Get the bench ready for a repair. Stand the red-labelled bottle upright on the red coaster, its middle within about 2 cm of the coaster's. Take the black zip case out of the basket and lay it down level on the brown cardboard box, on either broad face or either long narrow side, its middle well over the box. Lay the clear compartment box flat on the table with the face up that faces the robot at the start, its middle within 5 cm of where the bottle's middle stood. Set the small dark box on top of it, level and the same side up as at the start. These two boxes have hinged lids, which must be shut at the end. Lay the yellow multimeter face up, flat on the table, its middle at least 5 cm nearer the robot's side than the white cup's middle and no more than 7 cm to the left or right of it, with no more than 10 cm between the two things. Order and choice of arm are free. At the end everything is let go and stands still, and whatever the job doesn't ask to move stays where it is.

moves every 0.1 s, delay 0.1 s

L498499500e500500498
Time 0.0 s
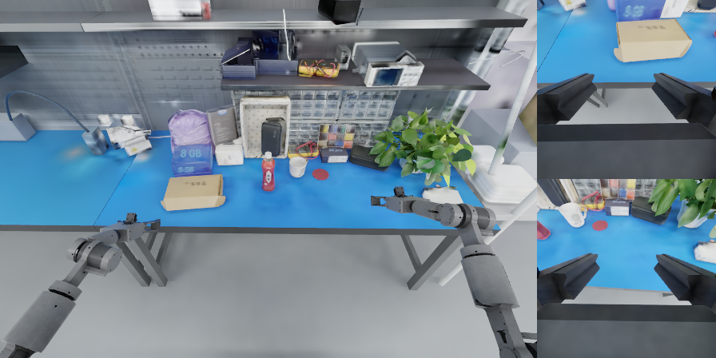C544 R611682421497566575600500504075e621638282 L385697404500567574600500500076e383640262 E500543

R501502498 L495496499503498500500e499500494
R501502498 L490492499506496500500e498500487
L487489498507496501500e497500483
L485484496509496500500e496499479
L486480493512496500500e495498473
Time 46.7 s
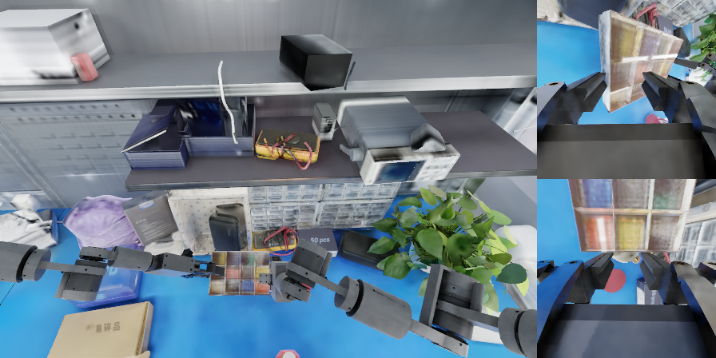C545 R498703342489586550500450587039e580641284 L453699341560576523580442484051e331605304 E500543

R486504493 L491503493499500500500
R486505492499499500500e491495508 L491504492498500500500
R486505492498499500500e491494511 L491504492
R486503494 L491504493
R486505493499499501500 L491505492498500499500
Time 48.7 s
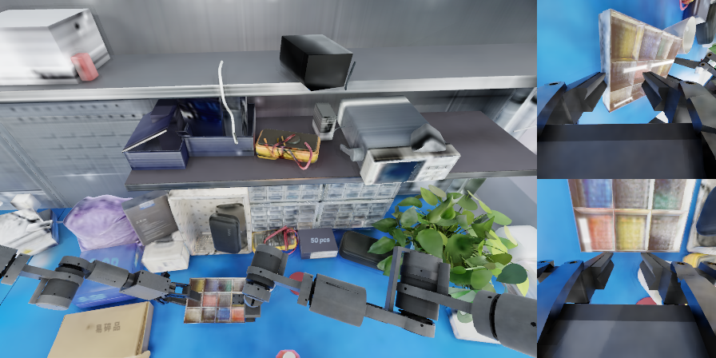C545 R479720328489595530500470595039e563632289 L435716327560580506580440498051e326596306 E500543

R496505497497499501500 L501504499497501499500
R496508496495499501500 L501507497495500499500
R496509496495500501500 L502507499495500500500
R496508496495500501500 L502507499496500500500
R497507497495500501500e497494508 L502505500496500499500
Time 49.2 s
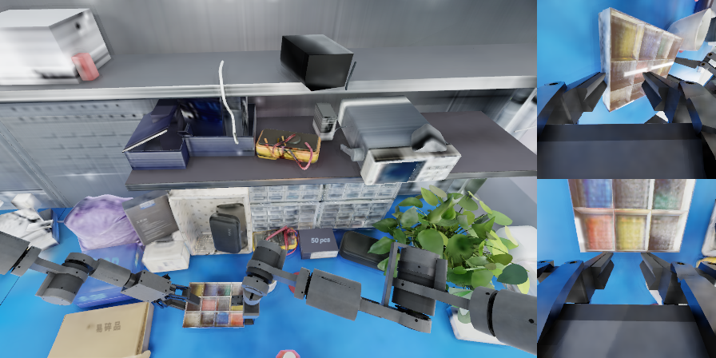C545 R479724326489597523500477597039e562631291 L434720326560580500580440503051e331593314 E500543

R496506498496499500500e497494509 L502505498496500499500
R496505498497499500500 L502504499497500499500
R496504497 L502504499497500499500
R497504498498499501500 L502503500
R497502498 L502501500499500499500
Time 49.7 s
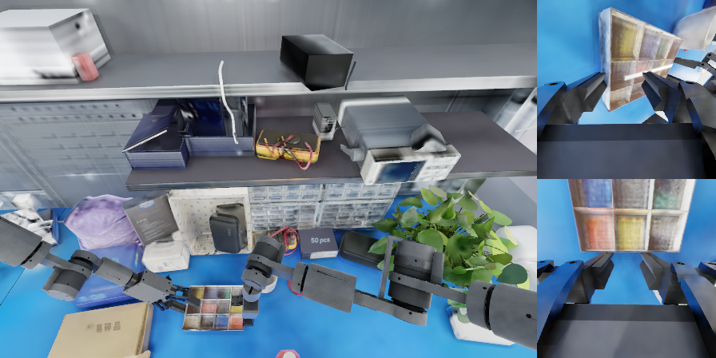C545 R478727325489598517500483599039e560629293 L433723325560580495580440507051e337591321 E500543

R497502498498499501500 L502501499498500499500e509498508
R497503498497499500500 L502502499498500500500
R497503499 L503502500498500500500
R496502499499499501500 L502502500
R496502498498500501500 L502502500498500499500
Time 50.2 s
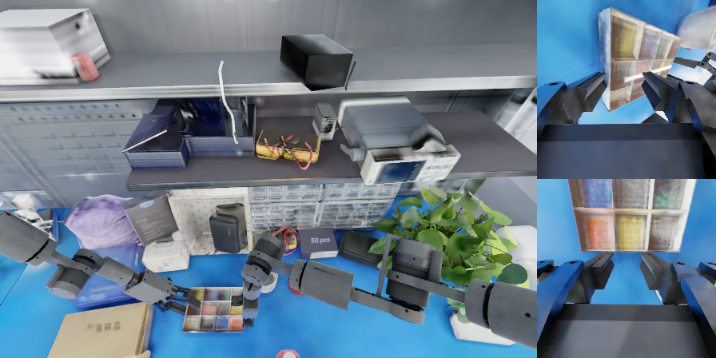C545 R478729324489599513499487599039e559628293 L433725324560580493580440509051e341590324 E500543

R497503498 L502502499
R497503498498500501500 L503502500498501499500
R497503498e498497505 L502502499
R497502498498500501500 L503501500499500499500e503502501
R497502499 L502502499498500499500
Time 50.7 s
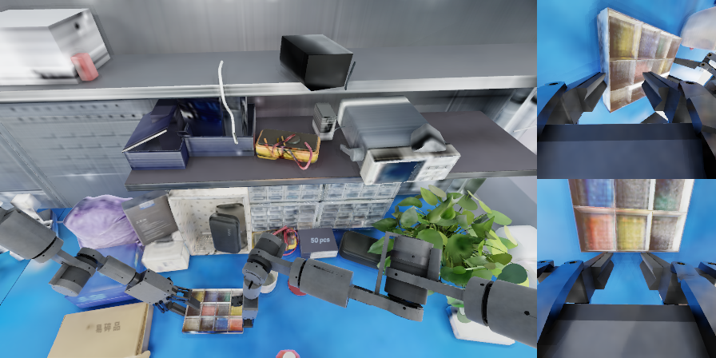C545 R478731324488599510499490599039e558627294 L433727324560579490580441511051e346589327 E500543

R497503498498499500500 L502502498
R497503498 L503501499498500500500
R497501499 L502500499
R497500499 L502499500
R497499499 L502499500
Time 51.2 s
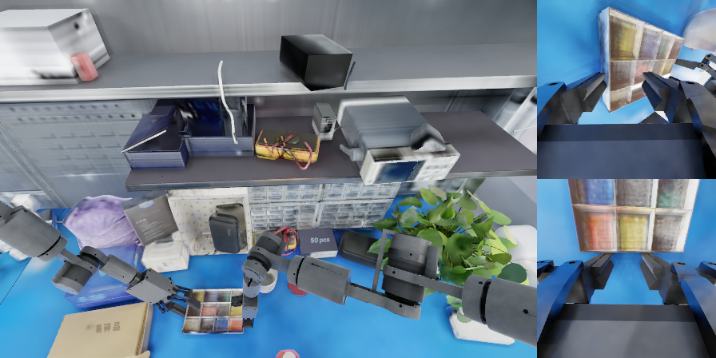C545 R478732324489599508499492600039e557625295 L433727324560579488580441513051e348589328 E500543

R497499499 L502499499
R497500500 L503499499
R497500499 L503499499
R497499499 L502499500
R497500500 L502499499
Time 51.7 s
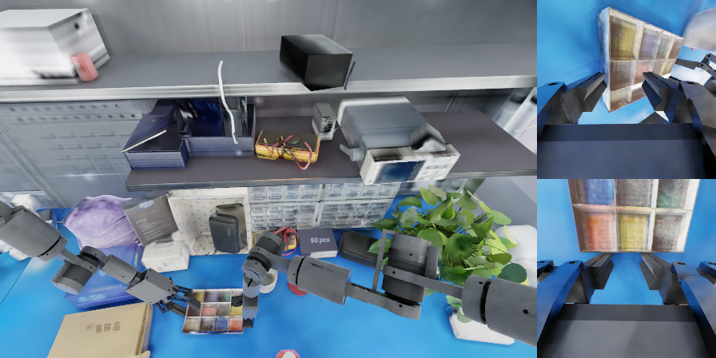C545 R478732324489599508499492600039e557626295 L433727324560579488580441512051e348589328 E500543

R497500499 L502499499
R497499499 L502499499
R497499499 L502499499
R497500499 L502499500
R497500499 L503499500
R502500499 L498503498
R507501500 L493507498
R505501500 L495505498
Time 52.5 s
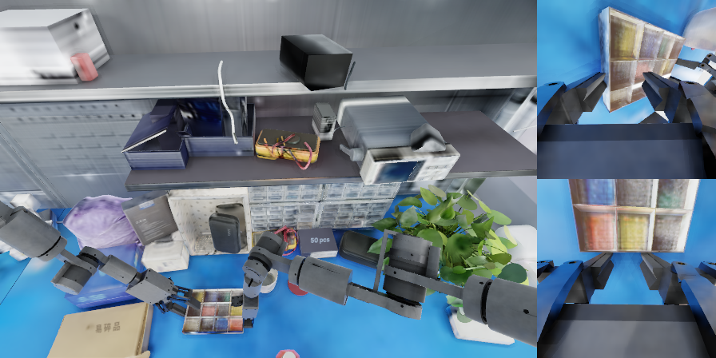C545 R478731324488599508499492600039e558626295 L433728324561578488579440512051e348589328 E500543

R508500500 L493500499
R512499500 L488499500
R511500500 L489499501
R506494500 L495494500
R502489500 L498488500
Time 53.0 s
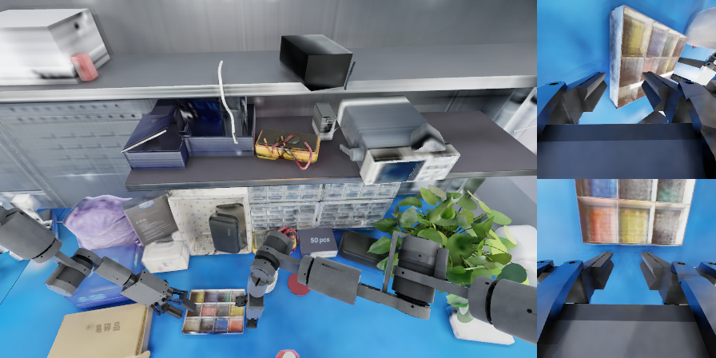C545 R480730323486599507498492600039e563629296 L429728323562578487579440513050e346589328 E500543

R502487501 L498486500
R502487500 L498487501
R502487500 L498487501
R501487501 L498487501
R502487501 L498487501
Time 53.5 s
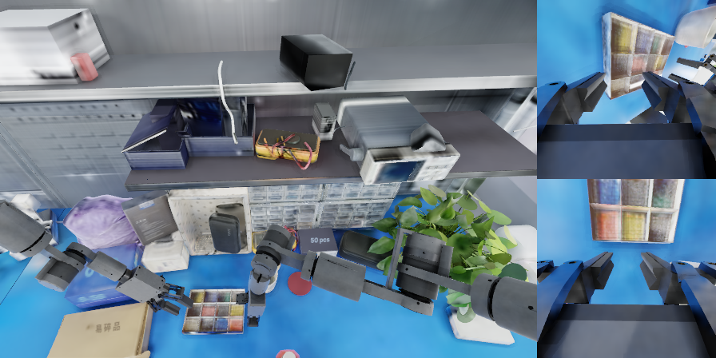C545 R481723322487599507498493600039e566629298 L429720323562578487579439512050e343583328 E500543

R502487500 L499487500
R501490500e504497509 L499490501
R500496501e502497507 L499495501
Le496501497
Le496502497
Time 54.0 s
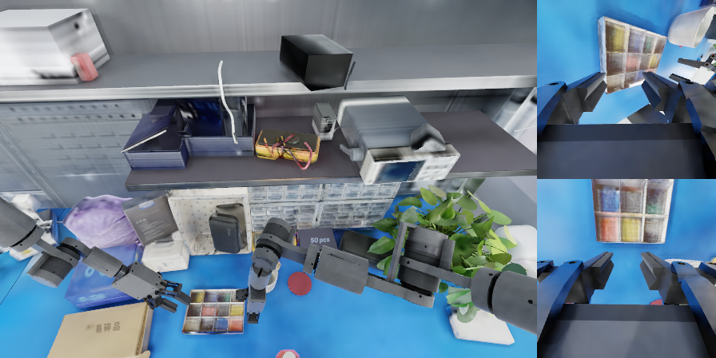C545 R481718322486599507498493600039e567628301 L428715323562578487579439512050e340579328 E500543

hold
hold
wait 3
R497499500500502502500e502502498
R487498503500506506500e503507492
R477496509502512511500e505512483
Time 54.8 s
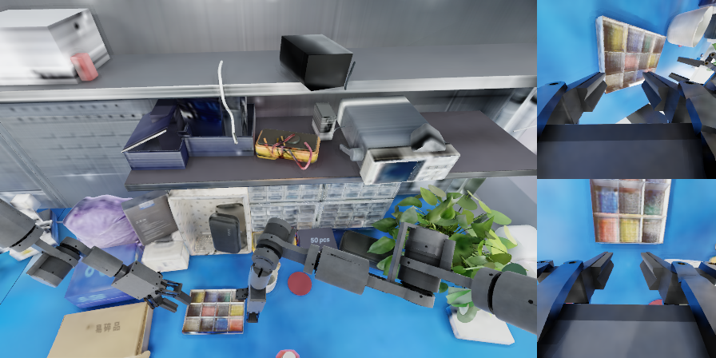C545 R480718323484598508501492600039e568629299 L429715323562577487578439512050e340579327 E500543

R471491517503519516500e508517475
R473487529504524520500e510520469
R482483543505529522500e512521463
R501482558506534522500e512521458
R526483570507537520500e513518456
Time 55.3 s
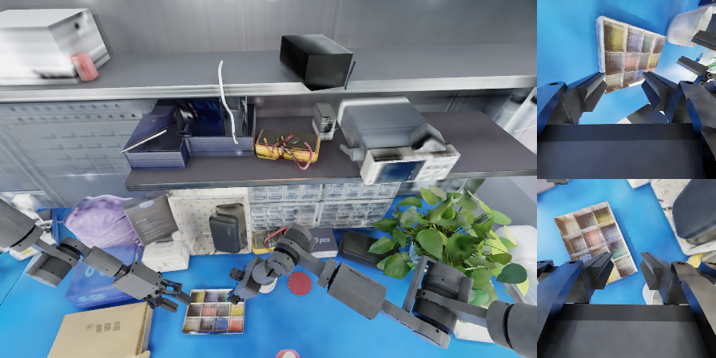C545 R468710340459587528546493589039e572638284 L429715323562577487578439512050e340579327 E500543

R554487576508538517500e513515455
R581492575509538514500e514512455
R602497566510536510500e514510456
R614501552510532506500e513507459
R616504538510528502500e513505464
